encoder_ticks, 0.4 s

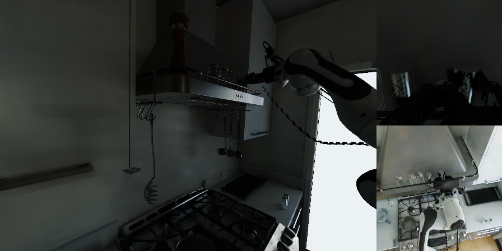R joints -66 -18 45 -66 58 127 146, 584 66 863, 94 32 -13, 32 -95 0, 32. Camera -15 687 691, 89 -46 -8, -45 -89 3
1293,1840,2556,1292,2710,3498,3706,32

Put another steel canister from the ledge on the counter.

1268,1882,2597,1371,2684,3530,3739,0
